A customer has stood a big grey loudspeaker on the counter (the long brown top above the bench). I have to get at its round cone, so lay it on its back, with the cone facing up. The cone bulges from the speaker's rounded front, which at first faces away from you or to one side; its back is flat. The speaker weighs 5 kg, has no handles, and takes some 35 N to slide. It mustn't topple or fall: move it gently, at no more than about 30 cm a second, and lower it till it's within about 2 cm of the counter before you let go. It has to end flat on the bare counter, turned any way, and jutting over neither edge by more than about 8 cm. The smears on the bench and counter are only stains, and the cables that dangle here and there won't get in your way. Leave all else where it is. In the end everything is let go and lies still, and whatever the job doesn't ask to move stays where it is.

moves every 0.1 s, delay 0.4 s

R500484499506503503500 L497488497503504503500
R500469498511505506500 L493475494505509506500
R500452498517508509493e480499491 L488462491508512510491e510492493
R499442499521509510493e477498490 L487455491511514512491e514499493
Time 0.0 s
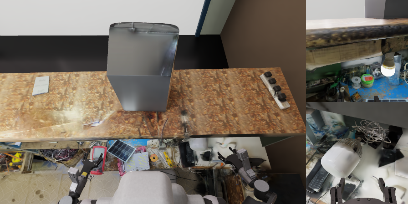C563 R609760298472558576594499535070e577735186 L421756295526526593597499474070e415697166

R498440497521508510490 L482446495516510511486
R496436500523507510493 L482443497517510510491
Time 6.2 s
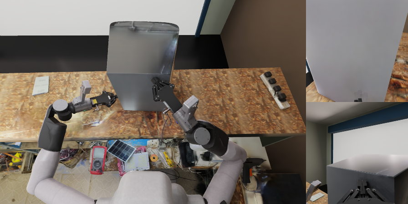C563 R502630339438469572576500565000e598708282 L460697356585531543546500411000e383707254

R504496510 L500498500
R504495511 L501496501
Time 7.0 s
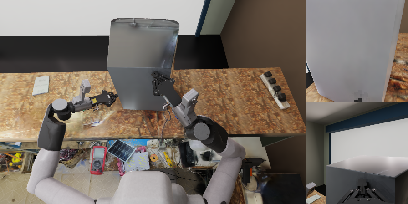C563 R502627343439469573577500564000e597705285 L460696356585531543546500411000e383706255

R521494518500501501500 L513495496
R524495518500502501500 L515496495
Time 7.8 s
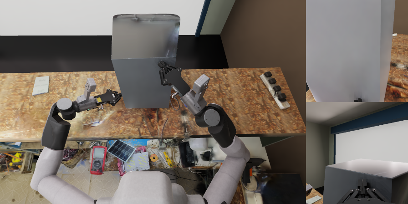C563 R508622351435469569573500569000e601703283 L467693356584531545547500412000e385708258

R515502510 L516500492
R515502511499500500500 L517499492500500500500
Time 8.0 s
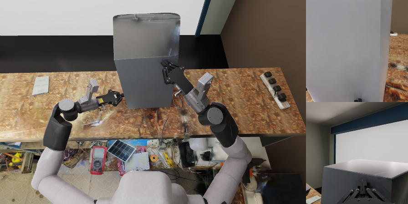C563 R511622352434469568572500569000e602703281 L469692355583532545547501412000e386709258

R516502511499499500500 L518499491
R515503511 L519499491
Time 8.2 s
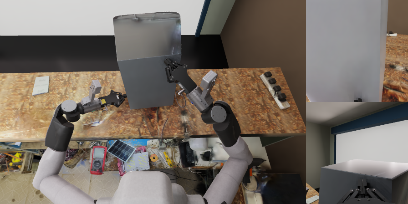C563 R514622353434469568572500570000e603704280 L472693354583531545548500412000e386710259

R515503511500500500500 L518499491
R514503511 L518499491
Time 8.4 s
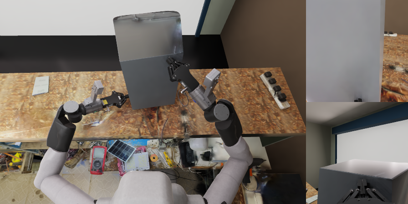C563 R516622355433469567571500571000e603704280 L474693353583531546548501412000e387711259

R514503511499500500500 L519499492500501499500
R514503511499499500500 L519499492
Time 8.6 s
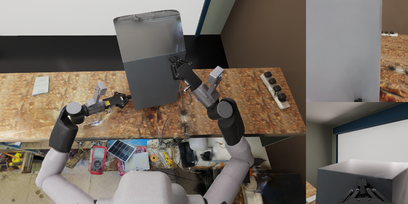C563 R518622356432469566570500572000e604704279 L477693353582532547549501413000e388712260

R513502511 L519499492
R512502511499499500500 L518499492500501499500
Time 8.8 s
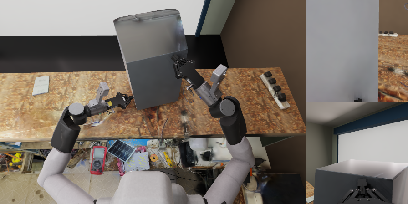C563 R521622358431468565569500572000e605703278 L479692352582532547549501413000e389713261

R512502511 L519499493e503499505
R511502511500499499500 L519499493e502498506
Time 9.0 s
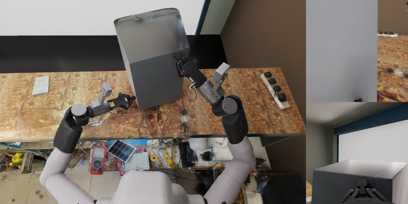C563 R523622359431468565568500573000e606703278 L482692351582532547550501413000e390714262

R510502510 L517499494500500500500
R509502510499499500500 L516499496
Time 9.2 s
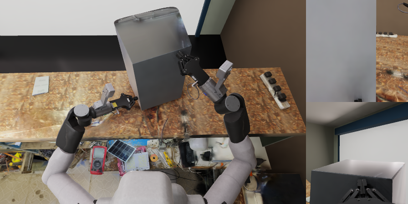C563 R525622361430468564567500574000e606703277 L485692350582531548550501413000e392715263

R510502511499499500500 L518499496
R509501511 L518499495e505498507
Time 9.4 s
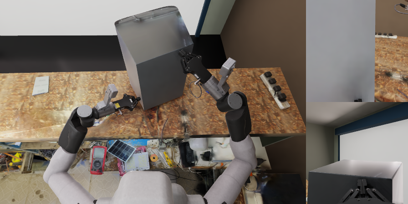C563 R527622363430468564567500574000e607702277 L489692350582531547550500413000e393715264

R509501511500499499500 L518498495e503496507
R508501511500498499500 L517498496
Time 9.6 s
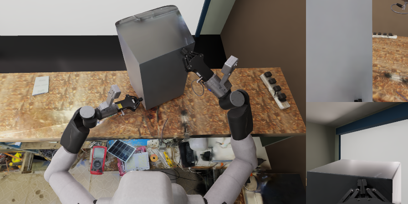C563 R529622365429469563566500575000e607702277 L491692349582531548551500414000e394716265

R508501511e495500506 L517498497500500500500
R508501512500499500500e494500507 L518498497
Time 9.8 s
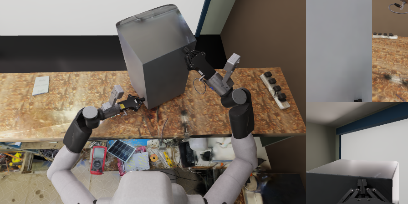C563 R531622367428469562566501575000e607701277 L494692349582531549551500414000e395716267

R508502512499498501500 L518498497e506498508
R507502512 L516498497501500499500e503495507
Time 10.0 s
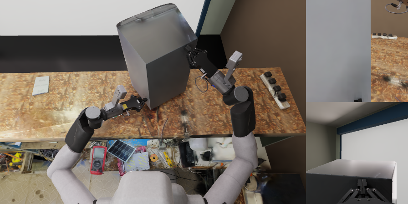C563 R533622369427469561565500576000e607700278 L497692349582532548551500414000e396716268

R505502512500499500500 L515499498
R503502510 L512499499
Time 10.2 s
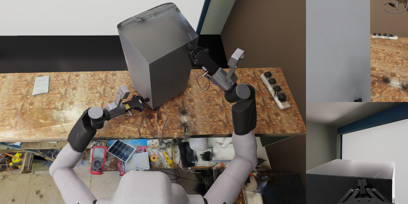C563 R535622371427469561564499577000e606700279 L499692349581532549552500414000e397716270

R503503508 L510499499
R500503505 L506500499
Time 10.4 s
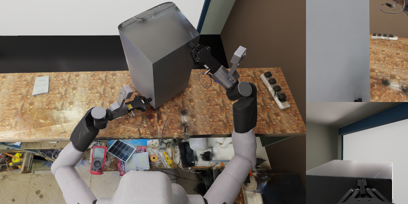C563 R536622373426469560563500578000e605700280 L502692349581532549552500415000e399716271

R499504503 L503500499e498495501
R498504502 L502500499e497495501
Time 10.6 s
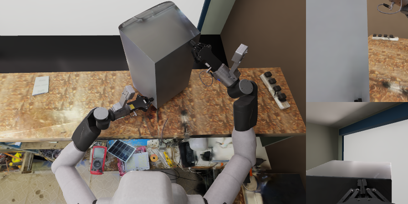C563 R538621374426468559562500578000e605699280 L504692349581531550553501415000e399716272

R498504502
R498504502
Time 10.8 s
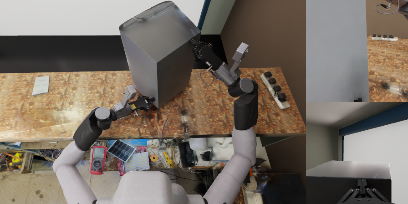C563 R538621375426468559562500578000e604698281 L506692349581531550552501415000e400716273

R497504501
R497503501
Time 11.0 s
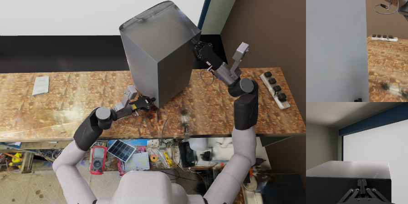C563 R538621376426468559562500578000e604698281 L506692349581531550552500415000e400715273

R498503502
R498504502
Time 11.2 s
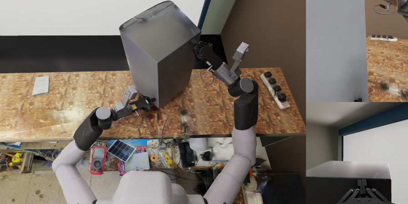C563 R539621376426468559562500578000e604698281 L507692349581531549552500414000e400715273

R497504501
R497504501
R498504502
R498504501
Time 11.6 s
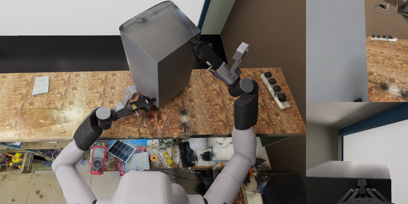C563 R539621376426468559562500578000e604698281 L507692349581531549552500414000e400715273

R498504503 L502500501
R499504505 L504500502
R500504508 L507499503
R501503510499499499500 L509499504499499500500
R502503512 L510499505e505494508
R502503514 L511499506500498499500e504493508
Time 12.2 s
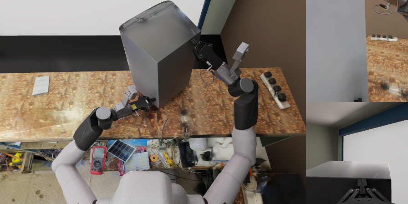C563 R539621376426468559562500578000e604698281 L507692349581531549552500414000e400715274

R502503515499499499500 L511499507501497500500
R502503516499498499500 L512499508500497500500
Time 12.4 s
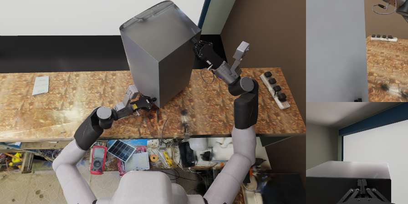C563 R539621377426468559562500578000e604698282 L508692349581531549552500414000e401714275

R502503518 L513499508500497500500
R502503518499499500500 L512500509
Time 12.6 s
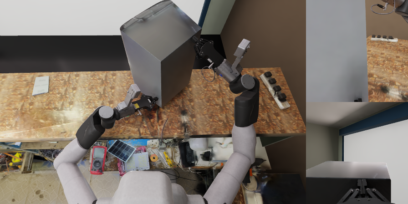C563 R540621379425468558562500579000e603696283 L510691350581531550552499415000e402714276

R501504517499498499500 L512500508500498500500e508494509
R502504517 L513501508500497500500e508493510
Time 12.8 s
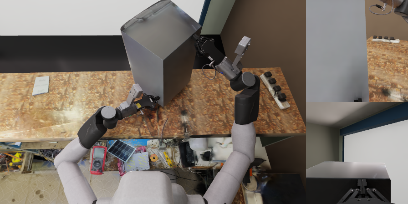C563 R541620382425468557561500580000e602695284 L512691351580531551554500416000e403713278

R502504517499499499500 L512500509
R501505517499498499500 L513500508500498500500
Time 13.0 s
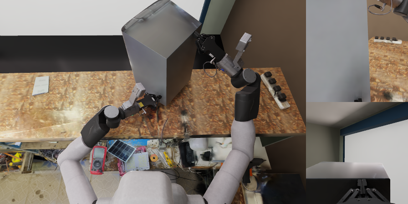C563 R542620385424468557560500580000e600693286 L514691352579531553555500417000e405713279

R501505517 L513499508
R500505518 L513500508500498500500
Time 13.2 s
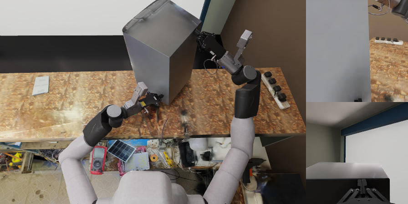C563 R543620388423468556559500581000e599691288 L517691353579531554557500418000e407712281

R499505517498499499500 L513500508500498500500
R498505517498498499500 L513500507500498500500e511494509
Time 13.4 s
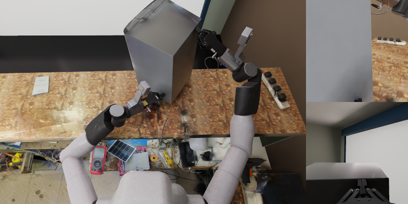C563 R544620391423468555558499581000e597689289 L519691355578531555558500418000e408712283

R497505516 L512499507e509493508
R496505515499498499500 L511499507500498500500
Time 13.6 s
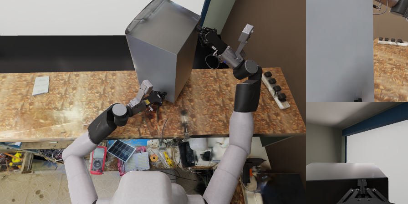C563 R545620394422468554557499582000e595686291 L521691357577531556559500419000e411712284

R495505511 L510499505
R493505509 L508499503
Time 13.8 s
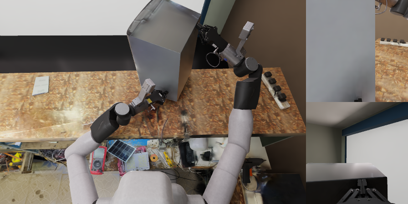C563 R546620396422468554557500582000e593683292 L523691359576531558561500420000e413711286

R492505505 L505499501
R492505503 L504499499e500496502
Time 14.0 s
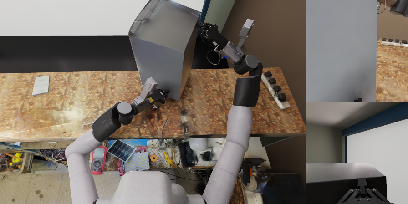C563 R547620399422468553556500583000e590680294 L524691360575531559562500421000e414710287

R492505502 L503499499e500496502
R492505501
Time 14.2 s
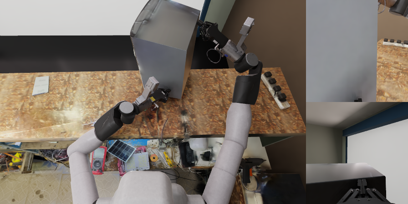C563 R547620401422467553556500583000e588677295 L525691361574531560563500422000e416710288

R492505501
R492505501
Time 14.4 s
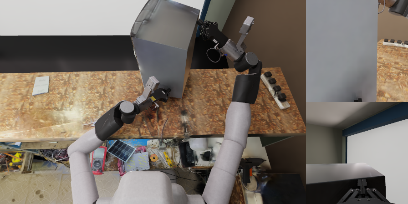C563 R547620402422467553556500583000e587676295 L526691362574531559563500422000e416710288

R492505501
R492505501
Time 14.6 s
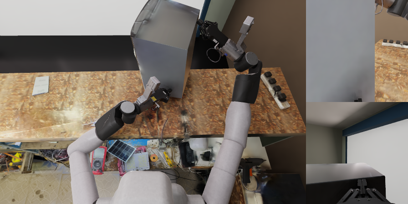C563 R547620402422468553556500583000e587676295 L527690361575530559562500422000e416710288

R492505501
R492505501
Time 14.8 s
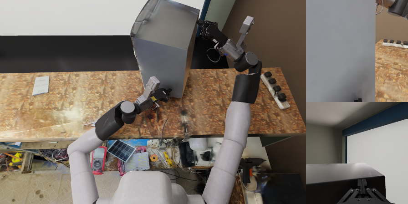C563 R547620402422468553556500583000e587676295 L527690362574530559562500422000e416710288

R492505501
R492505501
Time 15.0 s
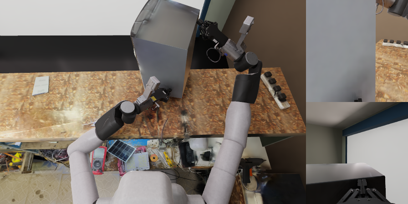C563 R547620402422468553556500583000e587676295 L527690362574531559562500422000e416710288

R492505501
R495505500499497499500 L495499494500497500500
R498504498499496499500 L491498488500494500500
R501505498499497498500 L486492482501500499500
R502505497 L483486481501506499500
R505505496 L473476488502509498500
R509506495 L471468491503512497500e464477488
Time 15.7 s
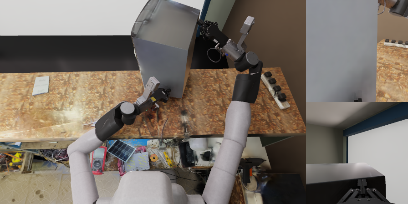C563 R548620402421468552554501584000e587674296 L525690361572531562565500424000e415710288

R511506494 L466461501504509495500e467478487
R511506495 L464460506505506494500
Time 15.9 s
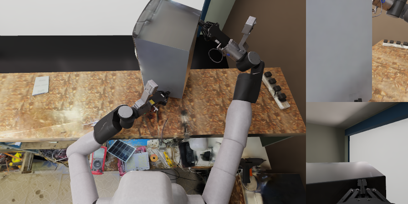C563 R549621401420468551553501585000e586673296 L523689356574530560563499423000e413711286

R509505495 L464460509505503492500
R507505495 L464461510504502492500
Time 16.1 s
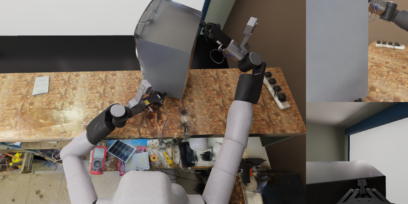C563 R551622401420469551553501585000e587673295 L519684353580528554556499417000e407708284

R506504495 L465462511504501492500
R504503495 L465461513505500492500
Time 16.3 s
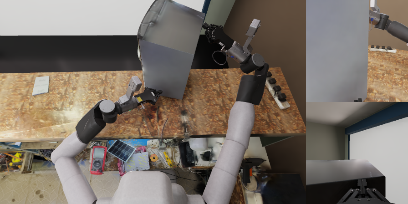C563 R554623400420470551553501585000e589674294 L512676352584524548550499413000e401704281

R501500495 L467461514505500491500
R501501496 L468461516505500491500
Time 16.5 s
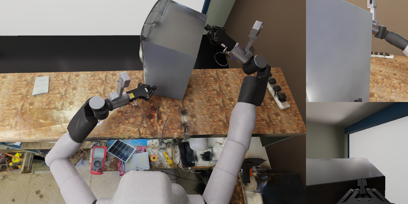C563 R557625399420470551553501584000e590675294 L506668353587517547547499412000e397702278

R510503492500500500514 L470462520504500491500
R518504488500501500508 L471462523504500491500e508497509
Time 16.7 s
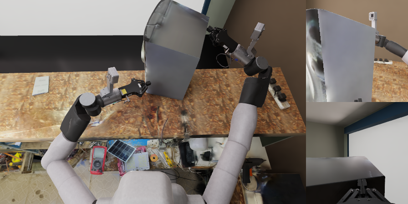C563 R559626399420470551554501584000e591675293 L499661355588511546546499411000e395700277

R531509481499504499517 L477464529504501491500e515495516
R537514476498505498511 L485465533504502491500
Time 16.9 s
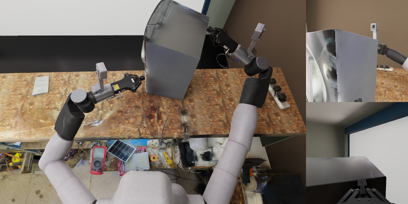C563 R559626398419470551553500585000e592676293 L493653357589503545545500411000e393699276

R545522469497508497524 L495471540503501493500
R548527467496511496518 L503475543502502494500
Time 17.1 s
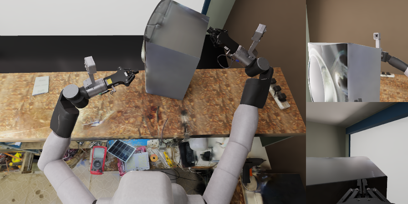C563 R560626396419469550553500585005e594677292 L486646361589497545545500411000e394697276

R549532465495513495526 L513478542502502495500
R548534465495514495518 L518478541501501496500
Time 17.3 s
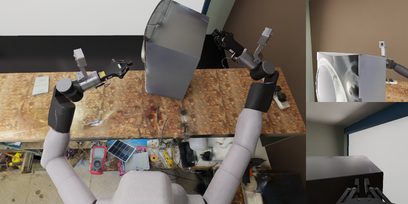C563 R566627393420470553555500584014e599681288 L481639367589490544545500410000e396696279

R543534467495514494523 L524481533501502497500
R539533470494514494515 L525483527
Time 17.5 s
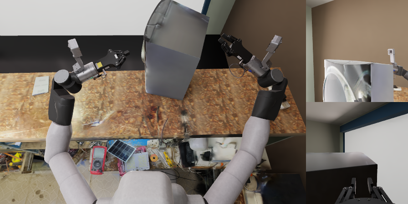C563 R576630387423472558560501580029e607687280 L479633375589485543544500410000e401693284

R531528477495511495516 L524487520
R524526482495509495509e511488457 L522489515
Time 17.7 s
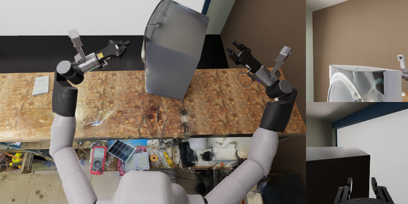C563 R586635380428476565567501574044e615691269 L481629384589482543543500410000e407688290

R512518491496505497505 L514494507
R503509497498501498500 L508498501
